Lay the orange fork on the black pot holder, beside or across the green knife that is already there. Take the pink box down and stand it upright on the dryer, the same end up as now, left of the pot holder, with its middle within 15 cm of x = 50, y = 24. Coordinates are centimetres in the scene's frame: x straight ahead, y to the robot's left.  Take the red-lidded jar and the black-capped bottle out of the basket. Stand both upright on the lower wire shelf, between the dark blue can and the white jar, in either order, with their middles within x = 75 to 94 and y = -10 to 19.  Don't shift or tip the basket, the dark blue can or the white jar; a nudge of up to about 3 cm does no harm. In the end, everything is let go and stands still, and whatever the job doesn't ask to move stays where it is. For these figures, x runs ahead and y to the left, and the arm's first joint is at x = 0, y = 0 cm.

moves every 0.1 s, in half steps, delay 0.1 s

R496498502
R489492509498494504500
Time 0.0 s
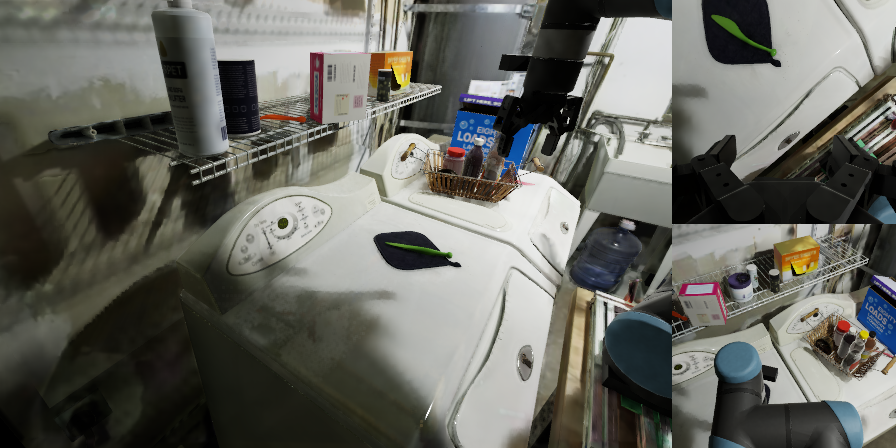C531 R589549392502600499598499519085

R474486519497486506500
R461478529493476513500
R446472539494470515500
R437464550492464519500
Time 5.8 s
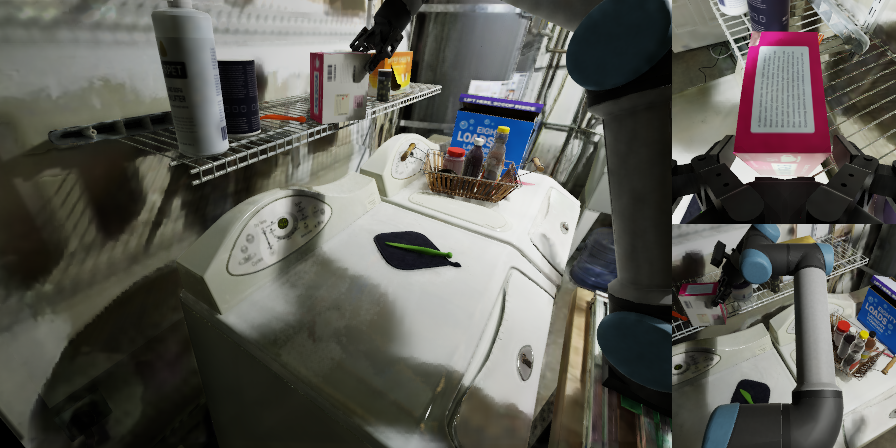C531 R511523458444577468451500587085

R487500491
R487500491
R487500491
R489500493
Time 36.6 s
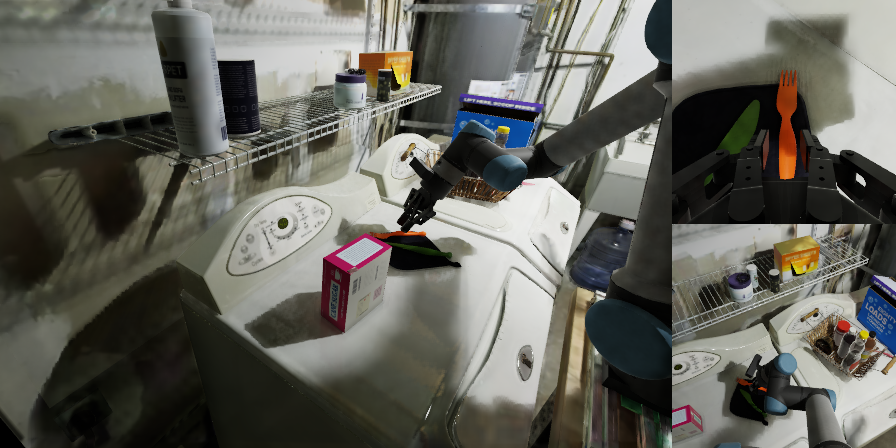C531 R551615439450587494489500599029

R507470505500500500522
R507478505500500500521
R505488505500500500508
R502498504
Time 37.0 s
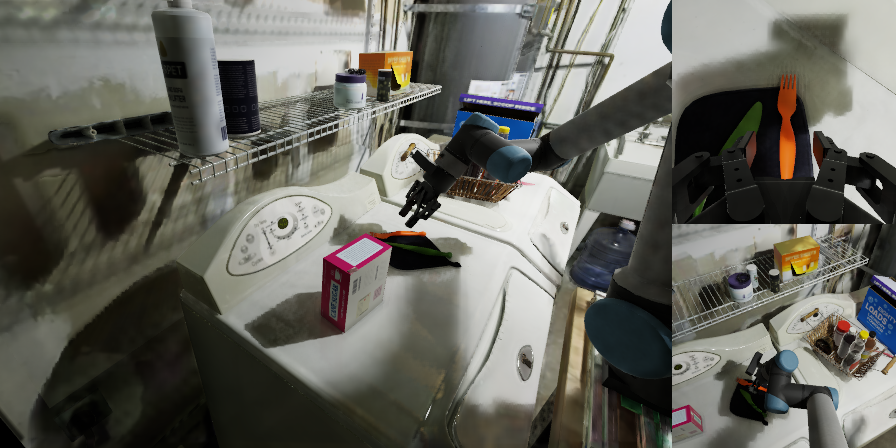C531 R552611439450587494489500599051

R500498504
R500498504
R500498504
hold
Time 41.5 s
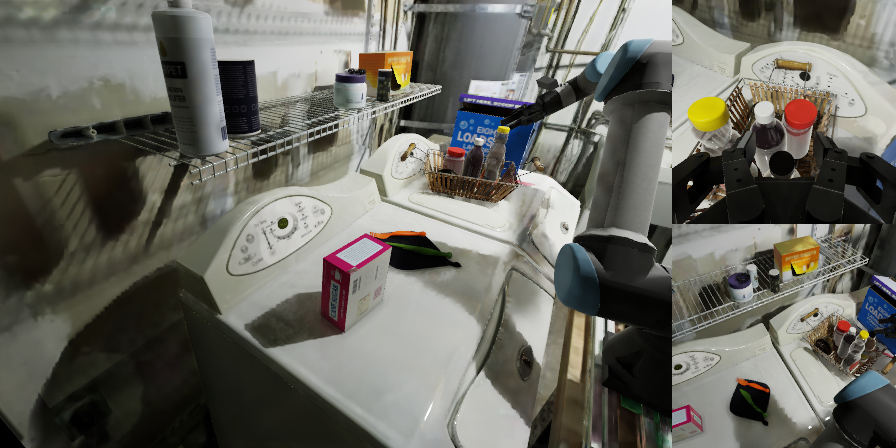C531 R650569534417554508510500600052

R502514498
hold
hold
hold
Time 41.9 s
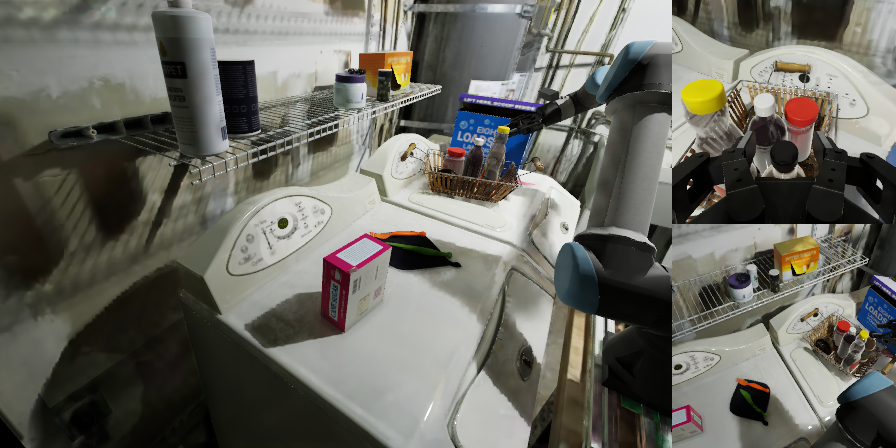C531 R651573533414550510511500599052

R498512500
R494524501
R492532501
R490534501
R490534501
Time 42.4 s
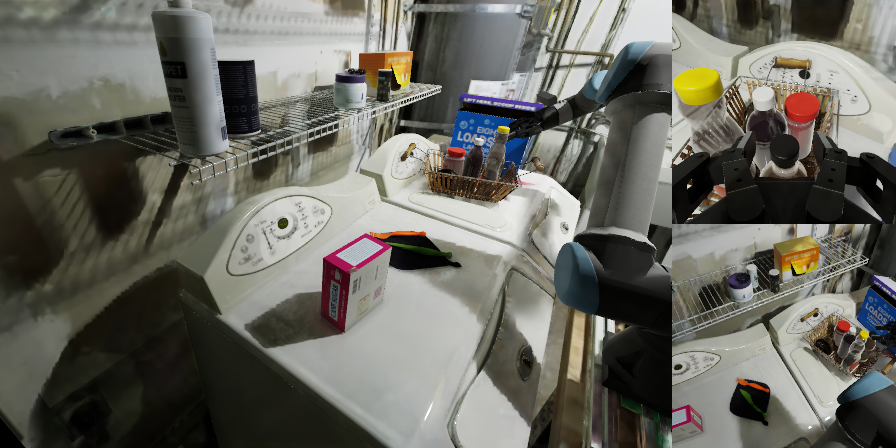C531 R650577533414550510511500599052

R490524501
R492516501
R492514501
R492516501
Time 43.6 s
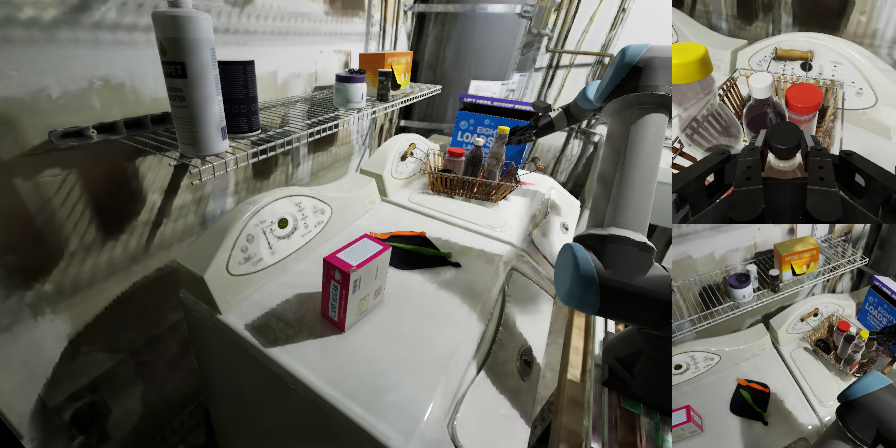C531 R649583533414550509511500599028

R498502498498500500472
R498502498500500500472
hold
hold
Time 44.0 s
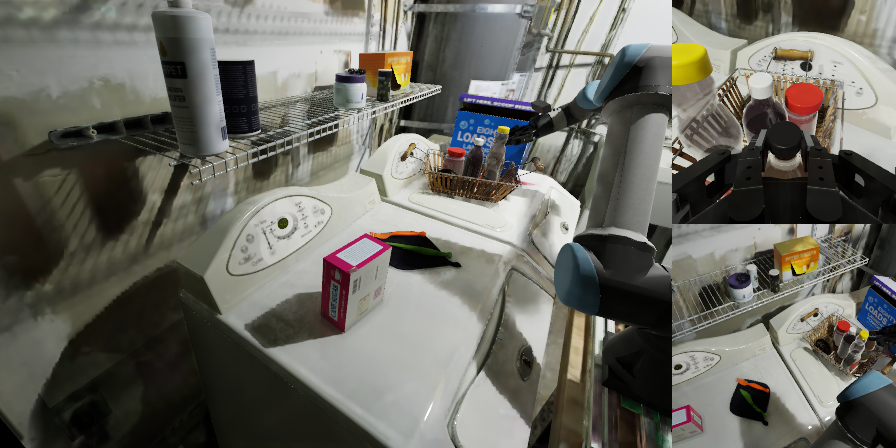C531 R648583533414550509511500599028

hold
hold
R500488500
R500476500
R500466500
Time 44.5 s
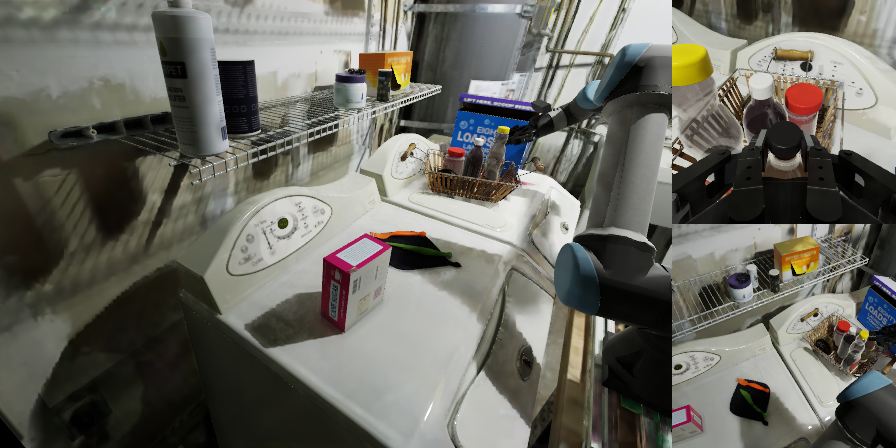C531 R648582533414550509511500599028

R500464500
R500460500
R500458502
R500456502
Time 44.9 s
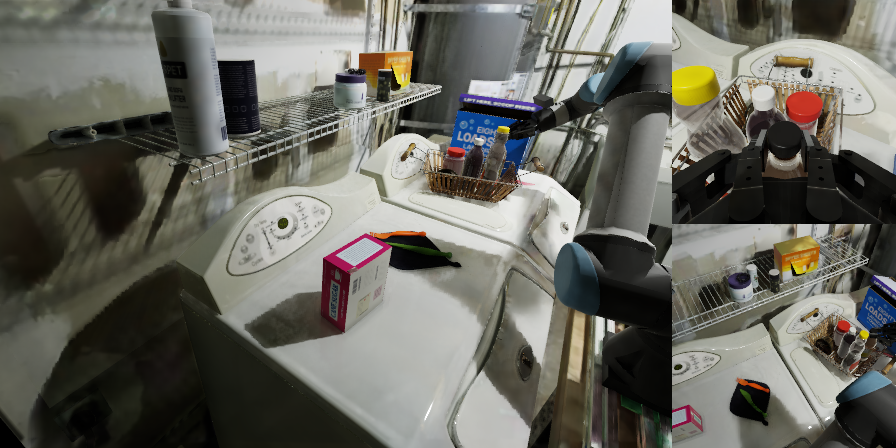C531 R648577533414550509511501599028

R500460502
R500472500
R500482500
R500488502
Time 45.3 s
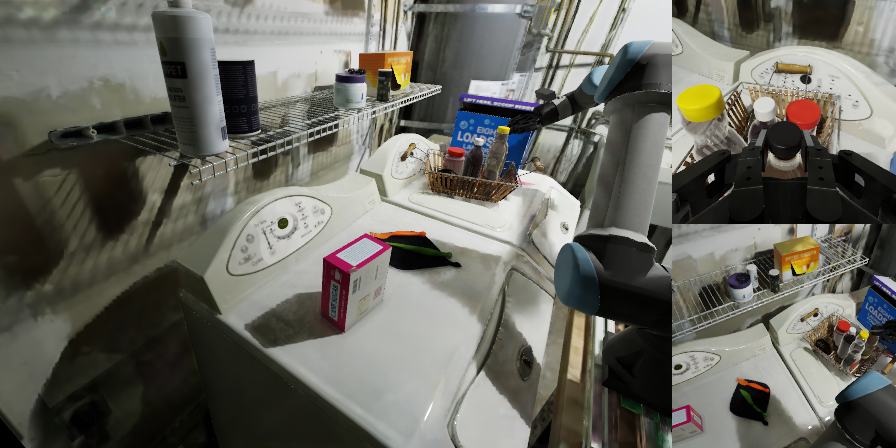C531 R648573533414550509511501599028

R500488502
R500488502
R500494500
R500496500
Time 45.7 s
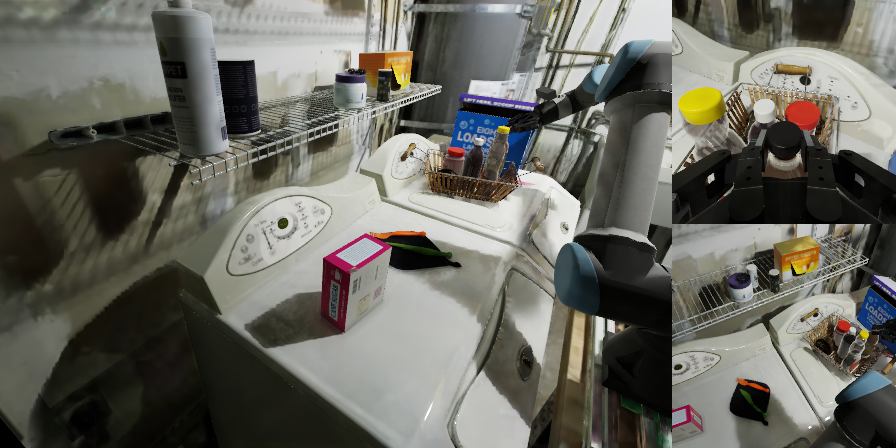C531 R648572533414550509511501599028

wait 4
R500492500
R498474500497504494490
R494446503497508488490
R492416501494514483490
R488394499496518480490
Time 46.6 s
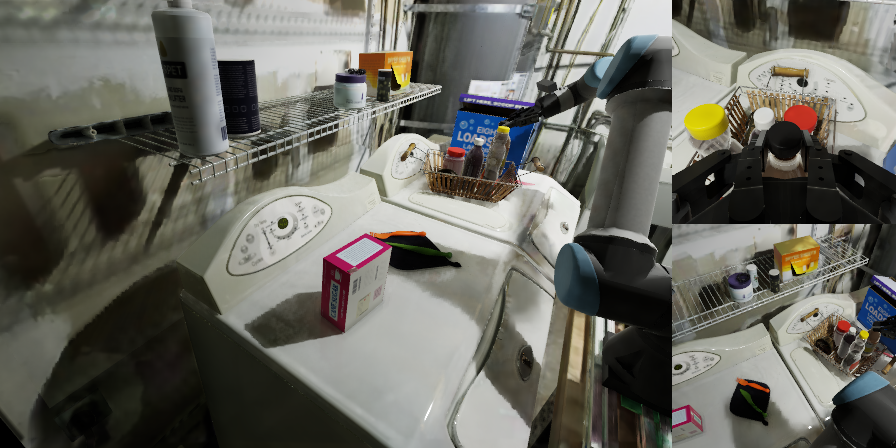C531 R648568533416553511513501599028

R487376495495524478490
R485366494497528478490
R485360490498530480490
R482362486500530484490
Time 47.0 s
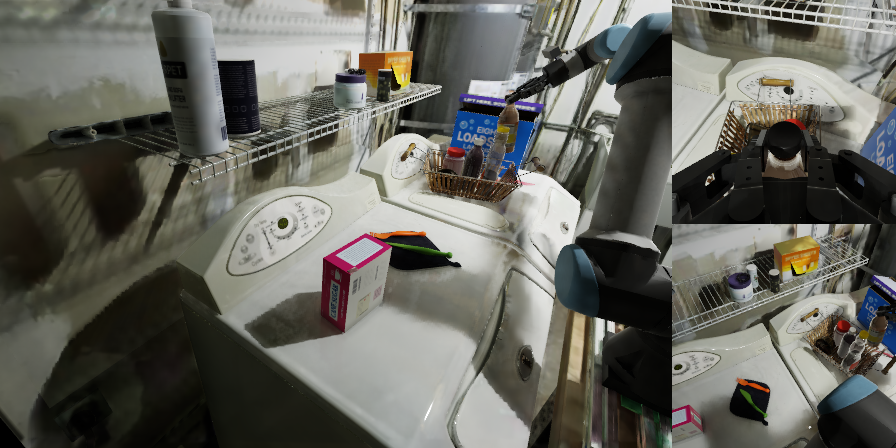C531 R646543533427565522529501596028

R482368484502530486490
R484386484503528490490
R488410485503522494490
R493444491502514496490
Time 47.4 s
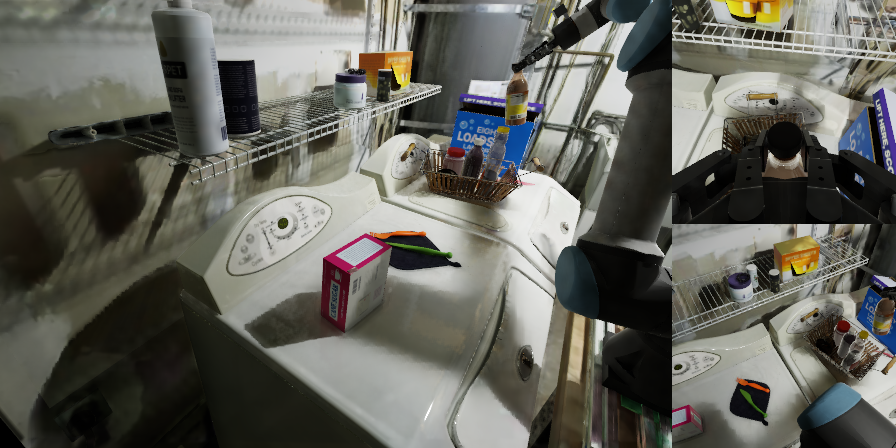C531 R643520530437570535546497589028

R497474494502506498490
R500496500
hold
hold
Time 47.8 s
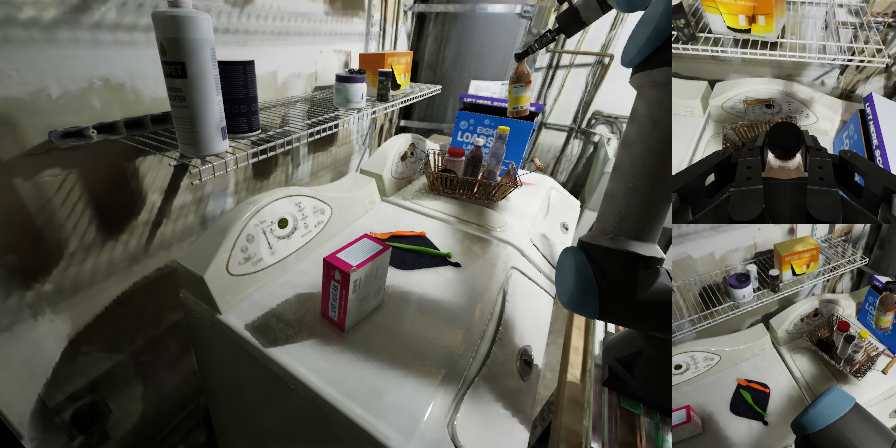C531 R642515529440570538550496587028

hold
R484498500
R437484493
R367464479504498502490
R302446457508498503490
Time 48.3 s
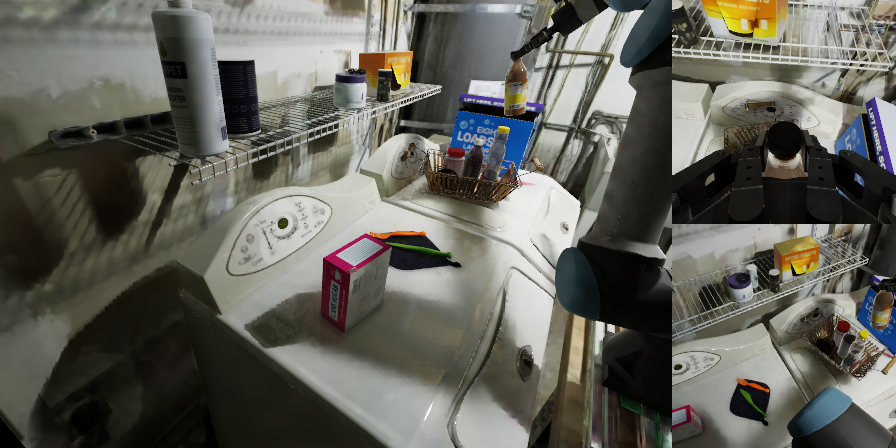C531 R635513528440570538550496587028

R254430430511496507490
R230420399509496509490
R227412371510494515490
R328446407505496511490
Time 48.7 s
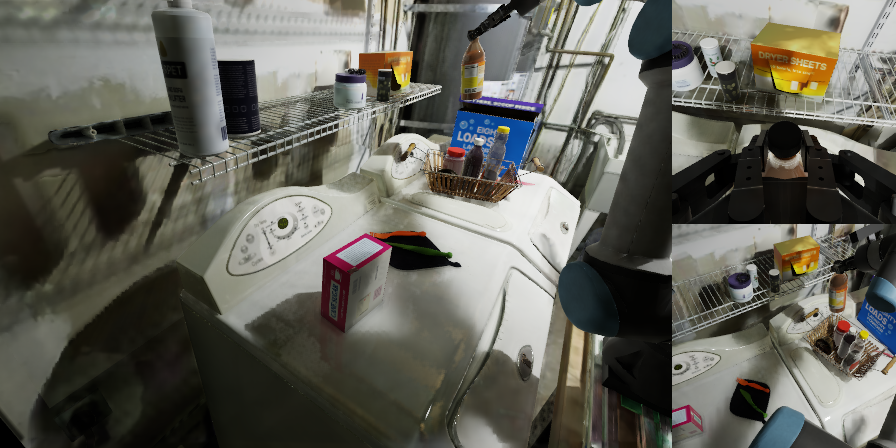C531 R592500515436564541548492587028

R341446398506496513490
R343442381506496515490
R308428341506492519490
R359444365504494518490
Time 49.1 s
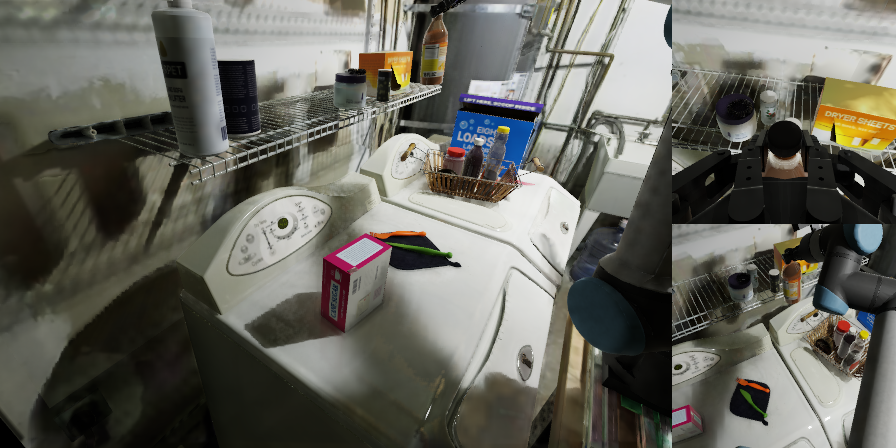C531 R559488493429556542546493588028

R413466410501496512490
R463486460501498506490
R493498491
hold
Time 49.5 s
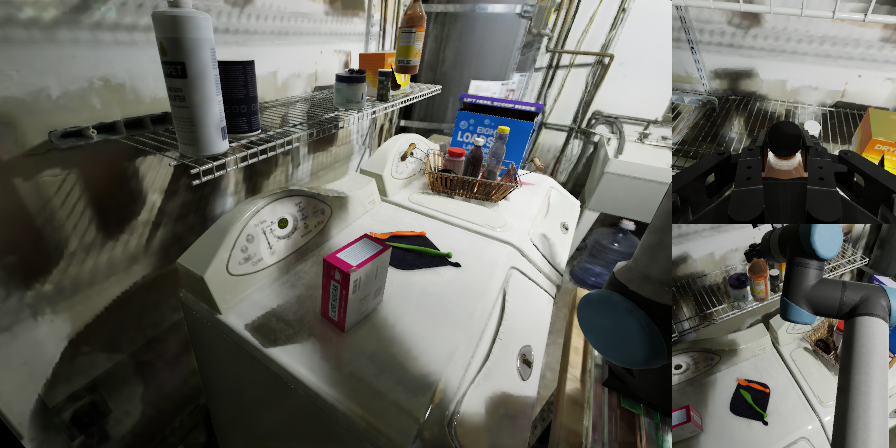C531 R544482478424550541544495590028

hold
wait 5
R481508496
R435524481498500498490
R370546455496500496490
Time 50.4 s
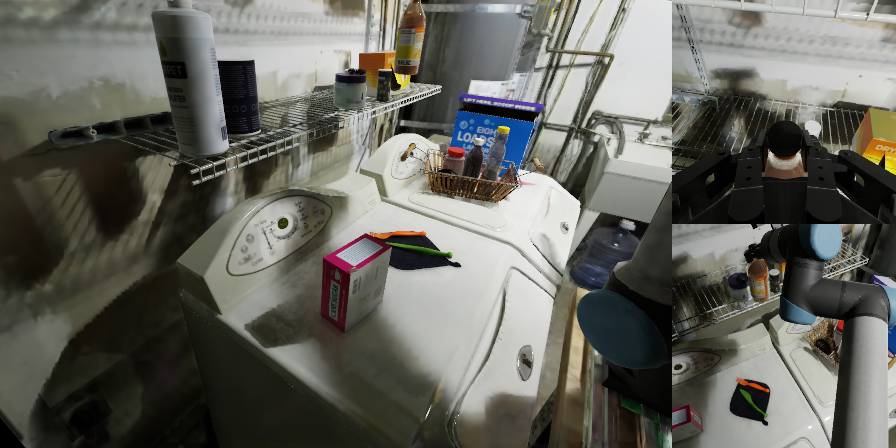C531 R542483478424550541544495590028

R314564421494498497490
R280570389494498501490
R275568365496500504490
R292560353497502506490
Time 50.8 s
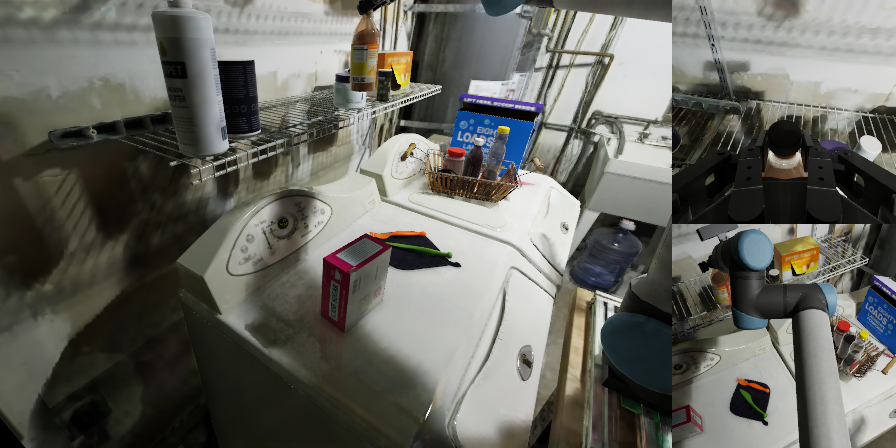C531 R510493463424552538544497590028

R333550364499502506490
R392532404499500506490
R452514453
R486504487
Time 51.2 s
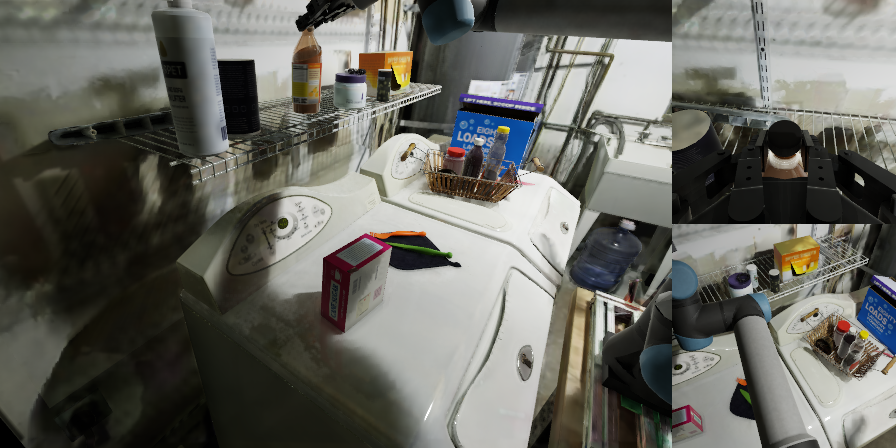C531 R483501442422550538544500590028

hold
hold
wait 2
R496512500
R494524503
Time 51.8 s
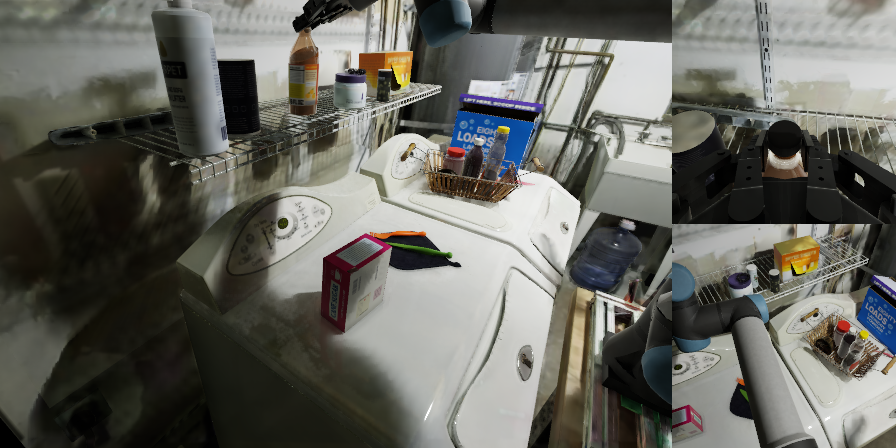C531 R482502441422550538544500590028

R494522503
R496516500
R496512498
R496512500
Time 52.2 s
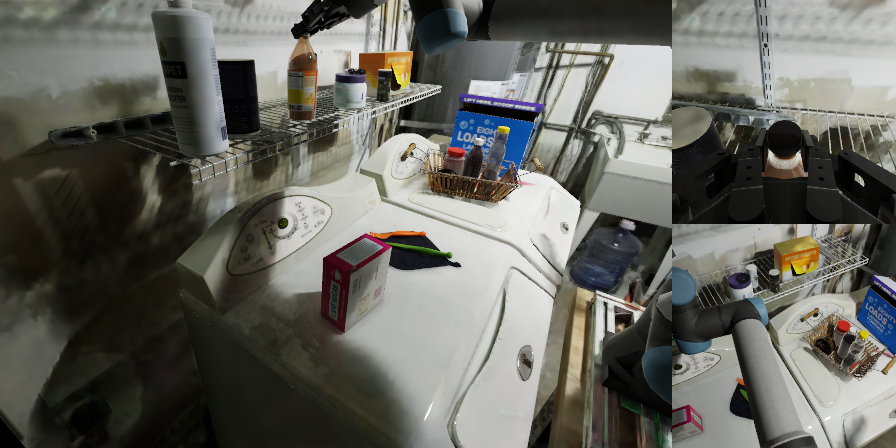C531 R481505442422550538544500590028

R496510500
R498508500
R498506500
R498504500
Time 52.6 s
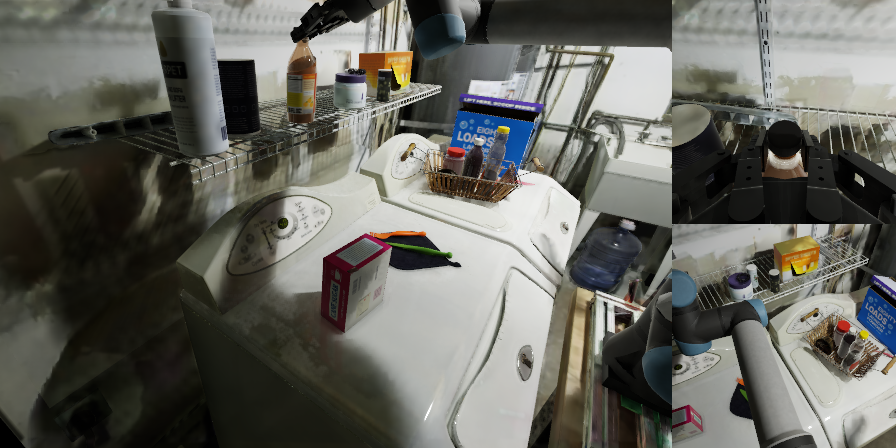C531 R481506442422550538544500590028

R498504500
R498502500500500498524
R500502500498500498524
R500500500500500498524
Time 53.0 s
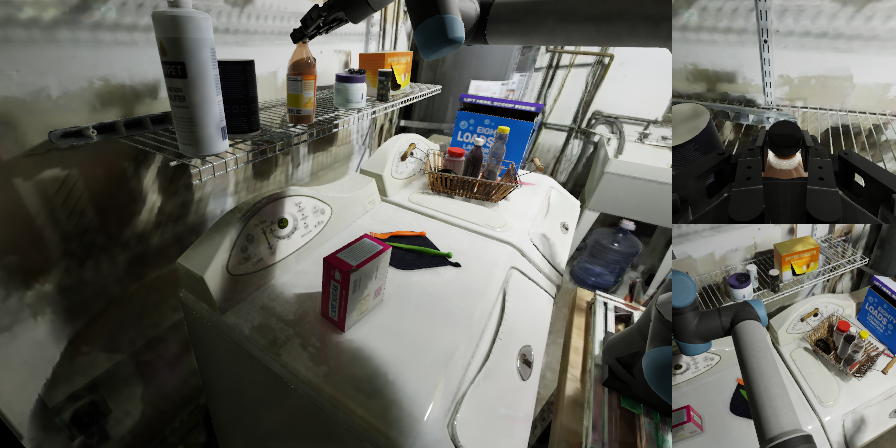C531 R481507442422550538544500590032

R500500500500500500516
hold
hold
hold
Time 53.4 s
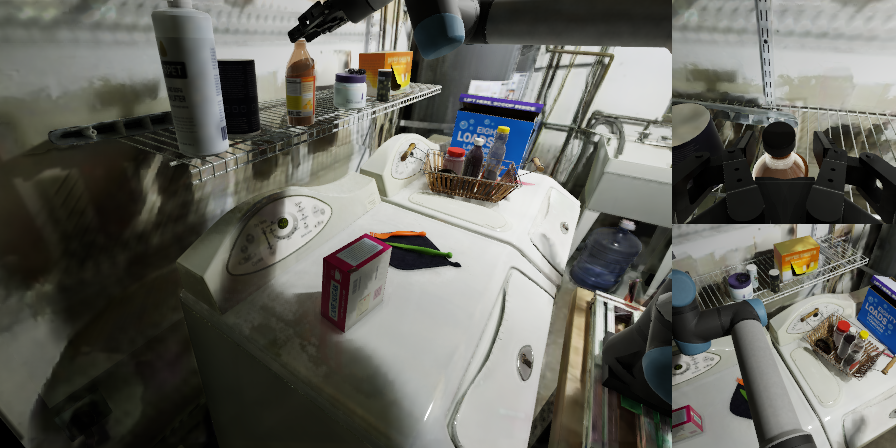C531 R481507442422550538544500590051

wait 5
R507492495500500500533
R513482492500500500533
R519474490500500500532
R521474491500500500519
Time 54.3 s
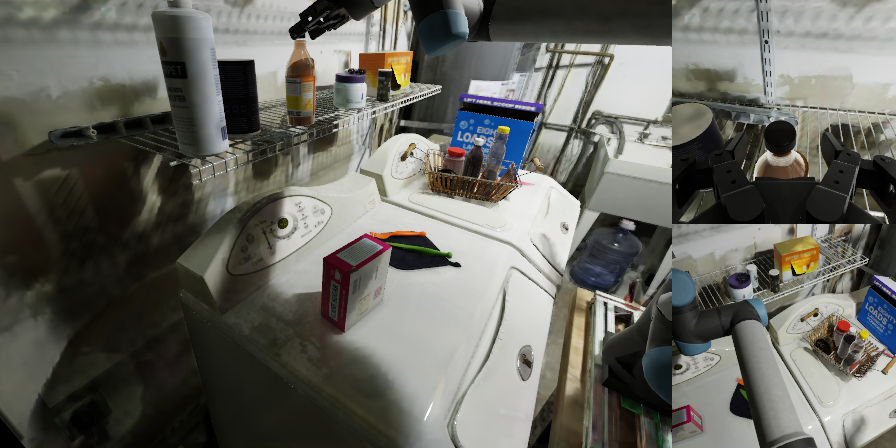C531 R482506441423550538544500590066

R515480494500500500506
R515480494
R515478492
R521470489
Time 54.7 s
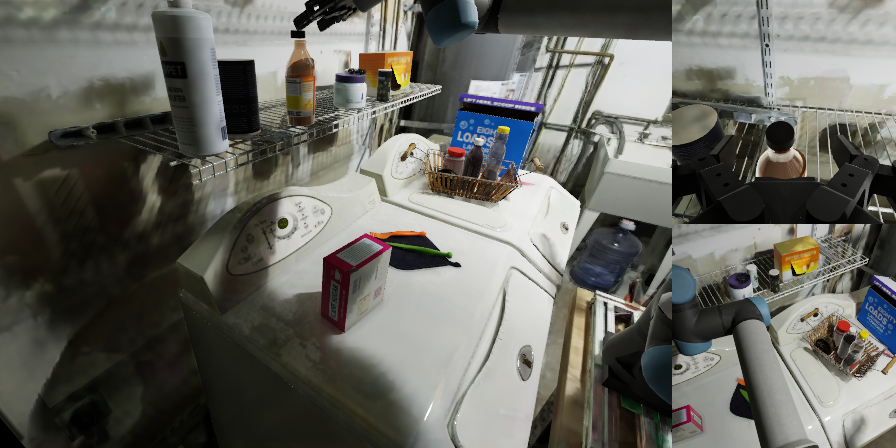C531 R484502440423551538544500590085

R521472489
R515478494
R510488497
R504496500
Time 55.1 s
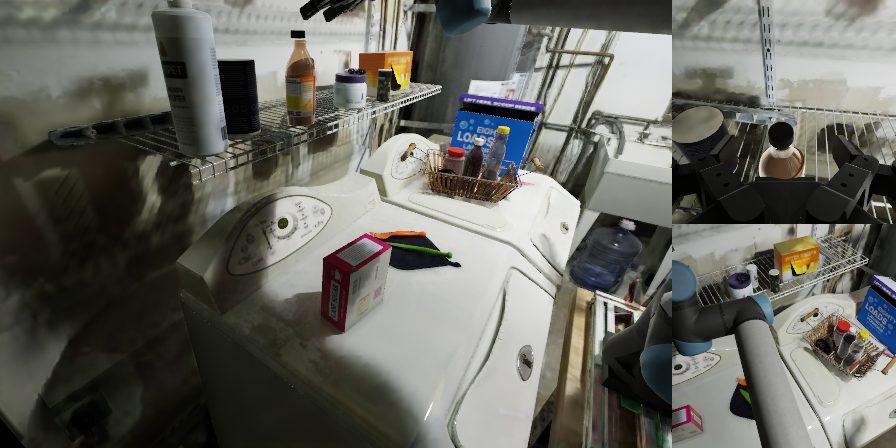C531 R488498438423551538544500590085

R502496500
R502496500
hold
hold
hold
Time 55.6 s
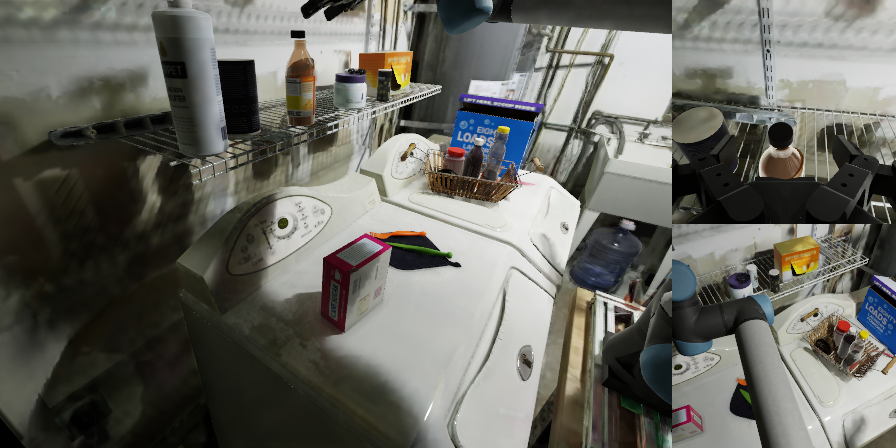C531 R488497438423551538544500590085

hold
R512512519498502496500
R544542565492508487500
R593582622485516474500
R642616665477522462500
R682634676469524457500
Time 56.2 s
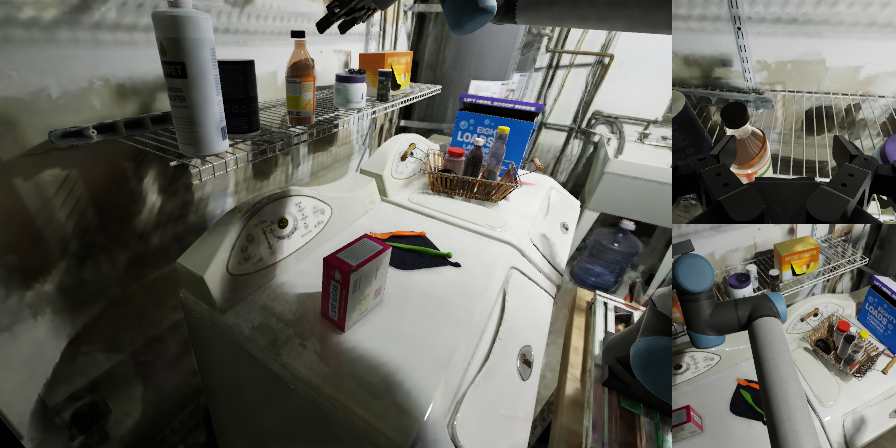C531 R499506452431560539550500587085

R702638662465522458500
R701624632464520464500
R672598593469516473500
R615562555478512484500
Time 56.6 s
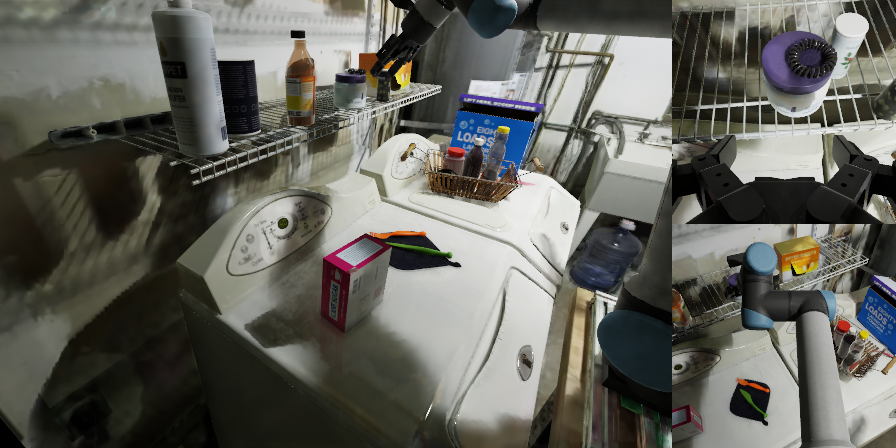C531 R534529479453582532561504579085

R553530522489506493500
R513512505
R500506500
R500506502
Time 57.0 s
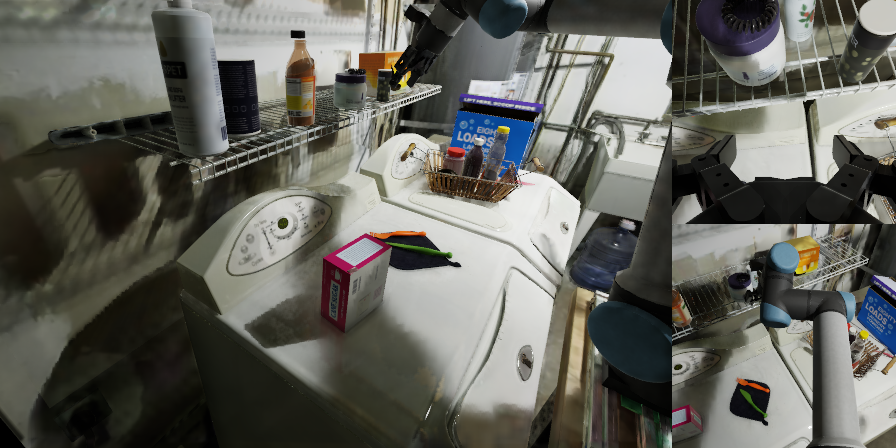C531 R544534483458587528565507576085

R500506502
hold
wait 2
R513512523500498498500
R552548581499498494500
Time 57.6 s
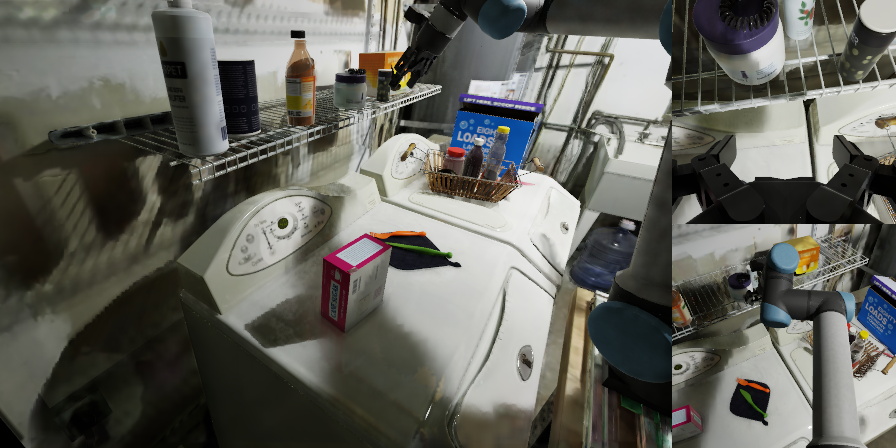C531 R544535484459587527565507576085

R611596658499496488500
R676644715498494484500
R630602650499496488500
R661620650499496490500
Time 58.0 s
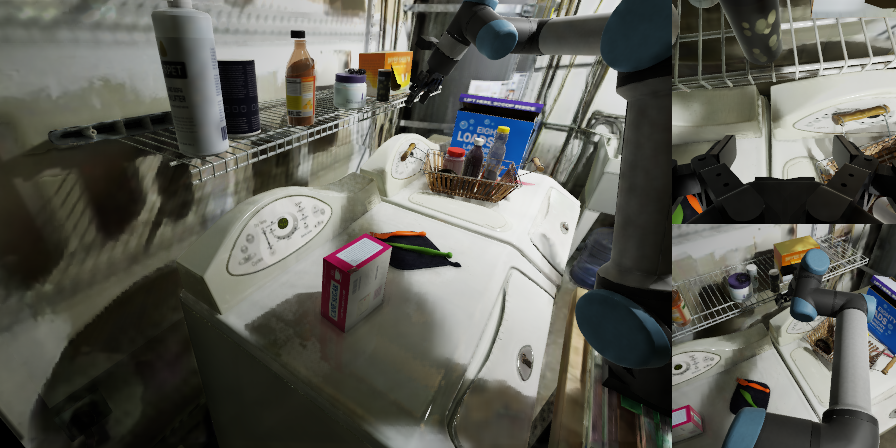C531 R565553511465590526563503578085

R697642654497494490500
R677626634497494492500
R669616603497494492500
R654604581497496494500
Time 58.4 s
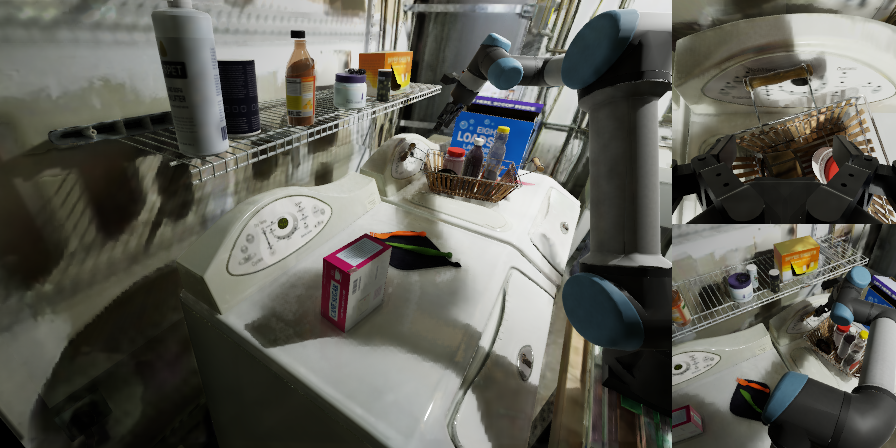C531 R595575535469592523561501580085

R660606580497496494500
R574546532
R519510508
hold
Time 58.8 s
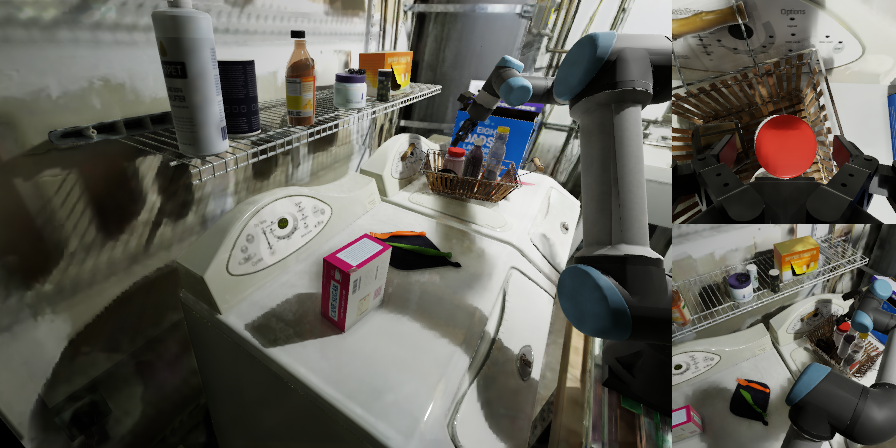C531 R616589545471594521559500581085

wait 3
R500512502
R500524502
R500534502
R498534502
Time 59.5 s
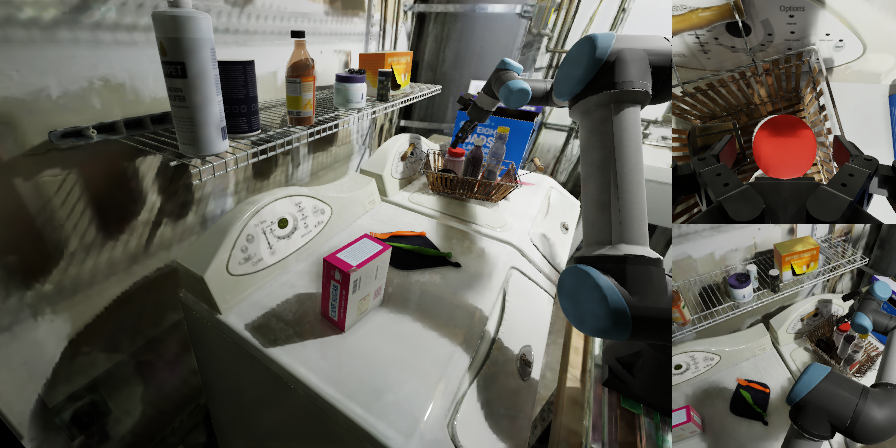C531 R617592546471593521559500581085

R498534502
R498530500
R498526500
R498518498
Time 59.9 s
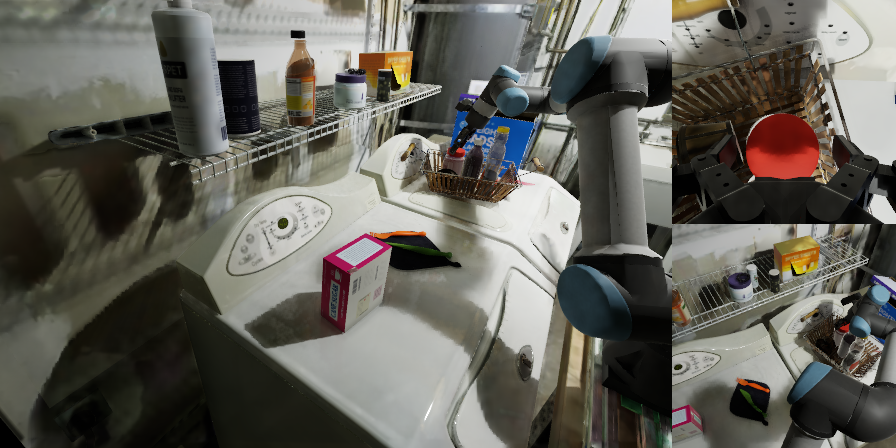C531 R617596546471593521559500581085

R498516500
R498512498
R498508498
R498504498500500502460
